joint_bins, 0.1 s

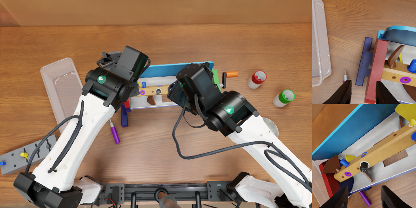R joints 39 79 80 -54 5 68, 295 -29 282, 54 32 -78, -34 -76 -55, 38. L joints -28 88 91 -74 -20 -40, 319 145 269, 44 15 -89, 25 -97 -5, 26. Camera 29 40 917, 33 -1 -94, -2 -100 1

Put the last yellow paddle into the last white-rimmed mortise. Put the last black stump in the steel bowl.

138 139 133 130 139 129 93 145 119 118 131 133 143 68
